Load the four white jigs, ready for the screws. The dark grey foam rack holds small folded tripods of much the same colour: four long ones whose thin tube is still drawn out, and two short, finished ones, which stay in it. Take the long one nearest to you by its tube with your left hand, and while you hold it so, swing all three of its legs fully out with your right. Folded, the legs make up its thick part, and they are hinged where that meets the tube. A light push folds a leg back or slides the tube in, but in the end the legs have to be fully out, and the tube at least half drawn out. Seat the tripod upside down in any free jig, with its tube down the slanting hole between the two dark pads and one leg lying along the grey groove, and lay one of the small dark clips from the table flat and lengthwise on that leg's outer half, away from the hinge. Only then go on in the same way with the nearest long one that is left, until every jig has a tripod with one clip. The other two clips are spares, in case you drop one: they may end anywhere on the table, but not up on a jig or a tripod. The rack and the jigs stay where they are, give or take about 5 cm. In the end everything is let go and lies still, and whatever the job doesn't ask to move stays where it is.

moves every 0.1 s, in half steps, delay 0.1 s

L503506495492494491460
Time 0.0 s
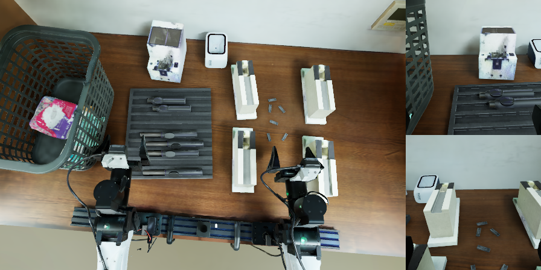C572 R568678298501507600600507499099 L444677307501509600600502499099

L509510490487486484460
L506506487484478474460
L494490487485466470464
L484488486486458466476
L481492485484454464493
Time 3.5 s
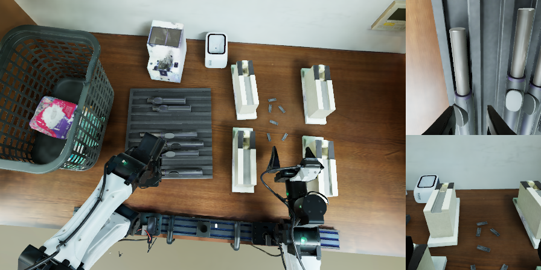C572 R568678298501507600600507499099 L463705286505599516502483599024

L500526490489494498500
L501518492493496497500
L499512494495496497500
L501508494
L499508494
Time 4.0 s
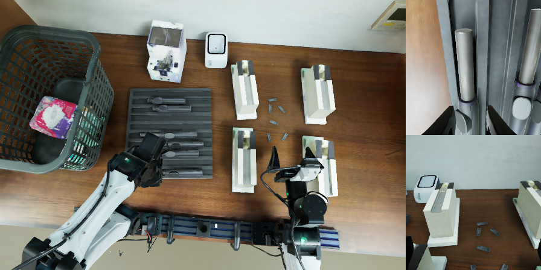C572 R568678298501507600600507499099 L463708285505599514500486599024

L501508494
L501508494
L499504496
hold
hold
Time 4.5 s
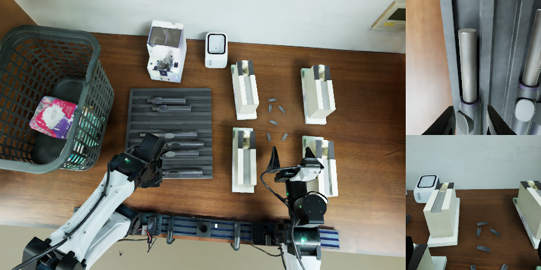C572 R568678298501507600600507499099 L463708285506599513499487599024

hold
hold
L502510502496500503500
L505516503495500505500
L507520503493500505500
L505516503495498505500
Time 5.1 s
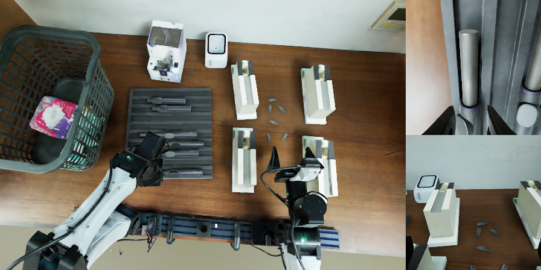C572 R568678298501507600600507499099 L463711285505599509498491600024

L507514503494500503500
L507514503494500503500
L509514505494502503500
L509510505
L507504505
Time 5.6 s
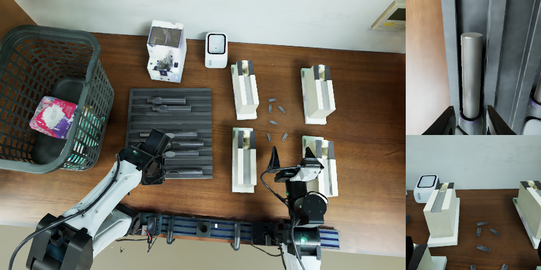C572 R568678298501507600600507499099 L464714285503600505497496600024

L507498505
L505496503
L505496503
L505496503
L505496503
L505496505
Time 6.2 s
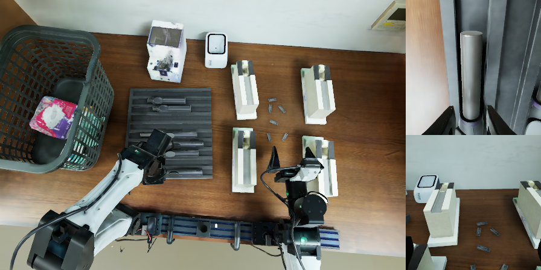C572 R568678298501507600600507499099 L464715285503600505498496600024

L503496506
L503496506
L503496506
L503496506
L501496506
L501496504
